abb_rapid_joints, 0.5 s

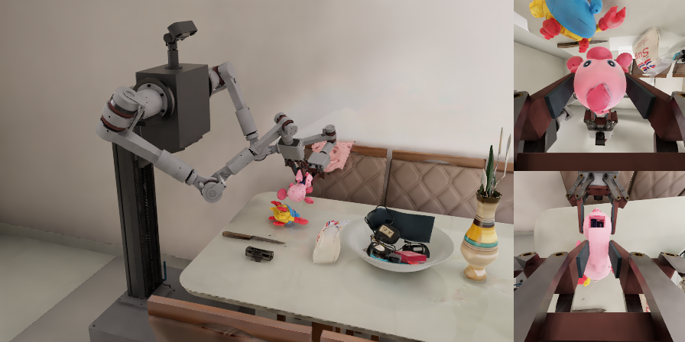R joints 144 -109 -114 -71 34 100 -38, 466 151 233, 10 55 -83, 99 -14 3, 27. L joints -117 -99 62 -83 -58 127 -93, 472 212 172, -15 -94 -29, 99 -16 0, 64. Camera 944 -1678 926, -32 88 -34, 94 34 0
T_ROB_R: MoveAbsJ [143.8,-108.7,-113.8,-71.4,34.4,99.9,-37.7], vmax, fine, tool0;
T_ROB_R: g_MoveTo 27.4;
T_ROB_L: MoveAbsJ [-116.5,-99.5,62.2,-82.7,-57.7,127.3,-92.6], vmax, fine, tool0;
T_ROB_L: g_MoveTo 63.6;

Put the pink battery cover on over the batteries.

T_ROB_R: MoveAbsJ [144.4,-110.4,-114.1,-68.1,34.1,97.9,-35.6], vmax, fine, tool0;
T_ROB_R: g_MoveTo 20.3;
T_ROB_L: g_MoveTo 21.9;
